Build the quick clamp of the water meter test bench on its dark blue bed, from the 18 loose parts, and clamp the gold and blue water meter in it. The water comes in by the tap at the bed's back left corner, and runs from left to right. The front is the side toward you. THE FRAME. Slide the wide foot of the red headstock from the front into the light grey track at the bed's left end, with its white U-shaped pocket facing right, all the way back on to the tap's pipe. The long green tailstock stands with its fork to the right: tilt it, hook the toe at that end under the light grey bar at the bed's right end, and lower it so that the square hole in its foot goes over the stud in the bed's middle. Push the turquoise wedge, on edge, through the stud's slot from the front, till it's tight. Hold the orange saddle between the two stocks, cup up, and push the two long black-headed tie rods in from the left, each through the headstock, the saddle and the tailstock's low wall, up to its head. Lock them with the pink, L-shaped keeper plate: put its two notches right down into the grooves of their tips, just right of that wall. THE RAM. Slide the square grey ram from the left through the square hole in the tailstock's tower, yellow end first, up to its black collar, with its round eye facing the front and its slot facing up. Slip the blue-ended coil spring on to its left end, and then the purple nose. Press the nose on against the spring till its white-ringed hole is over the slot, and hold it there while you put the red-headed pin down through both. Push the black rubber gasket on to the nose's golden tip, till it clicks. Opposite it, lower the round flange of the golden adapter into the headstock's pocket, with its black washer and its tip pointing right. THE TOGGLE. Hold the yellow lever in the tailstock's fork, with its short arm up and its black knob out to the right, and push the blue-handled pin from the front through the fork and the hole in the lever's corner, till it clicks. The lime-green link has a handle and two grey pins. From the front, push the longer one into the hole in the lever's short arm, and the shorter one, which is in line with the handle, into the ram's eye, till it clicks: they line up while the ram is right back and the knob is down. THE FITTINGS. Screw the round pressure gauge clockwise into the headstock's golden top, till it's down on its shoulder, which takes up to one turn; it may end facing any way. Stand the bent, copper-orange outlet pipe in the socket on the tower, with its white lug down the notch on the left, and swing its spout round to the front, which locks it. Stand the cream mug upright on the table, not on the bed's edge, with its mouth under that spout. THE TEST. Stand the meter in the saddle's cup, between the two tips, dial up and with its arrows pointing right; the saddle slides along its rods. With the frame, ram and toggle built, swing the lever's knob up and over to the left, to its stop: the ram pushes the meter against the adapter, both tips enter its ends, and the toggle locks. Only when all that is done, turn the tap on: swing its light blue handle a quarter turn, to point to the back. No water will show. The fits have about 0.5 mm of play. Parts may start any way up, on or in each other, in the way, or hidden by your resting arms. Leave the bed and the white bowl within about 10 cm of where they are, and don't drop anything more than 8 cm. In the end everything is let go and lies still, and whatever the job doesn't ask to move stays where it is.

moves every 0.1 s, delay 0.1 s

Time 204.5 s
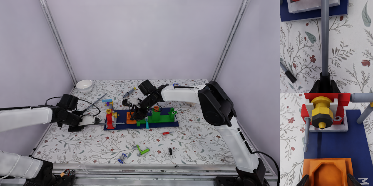C539 R486647377431573499495498600050 L423651366517589543502544410013

L490500508504496507490
L489500508504496507490
L489500508504496506490
L489500508504496506490
L490500508504496506490
L495500509502495507490
L500500509501495507490
L502500510501495507490
L504500509502496505490
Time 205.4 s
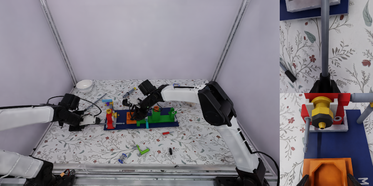C539 R486647377431573499495498600050 L423651367513590542502542409013

L507499509503497502490
L510499508503498501490
L513498509
L513498509503500499490
L515497509503501498490
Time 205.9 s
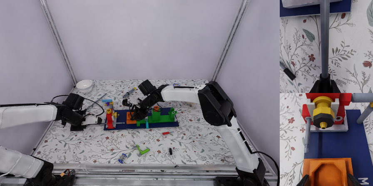C539 R486647377431573499495498600050 L423652367507591541503541409013

L516497509504502497490
L516496509504503497490
L515496509504503497490
L514496509504503497490
L513496509504503497490
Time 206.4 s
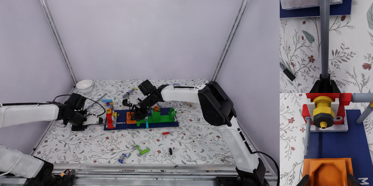C539 R486647377431573499495498600050 L424652367505591541503541409013

L513496509504503497490
L513496509504503497490
L512496509504503497490
L512496509504503497490
L512496509504503497490
L512496509504503497490
L512496509504503497490
L512496509504503497490
L512496508504503497490
L510497507503502497490
L508498505502502498490
L505499503
L503499501501501499490
L502500500500501500490
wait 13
R501500501 L501500502501500499490
R501500503 L500499503
R501499503499500500490 L500499505
R500499502 L500499506502499499490
L500498507
L500498509
L500497510503498499490
L500497511503498499490
L500497512504498499490
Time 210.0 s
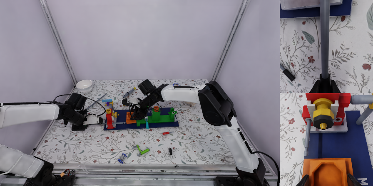C539 R485646378431572499495497600050 L424652367505591540503540409013

R501503501 L500497513504497499490
R501505501 L500497513504497499490
R502506501 L500497513504497499490
R501506501 L500497513504497499490
R501506501 L500497513504497499490
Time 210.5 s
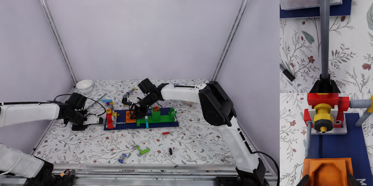C539 R485644378431572498495498600050 L424652367505592540503540408013

R501507501 L500497513505497499490
R501506500 L500497513505497499490
R500506500 L500497513505497499490
R500506500 L500497513505497499490
R500506500 L500497513505497499490
R500504500 L500497513505497499490
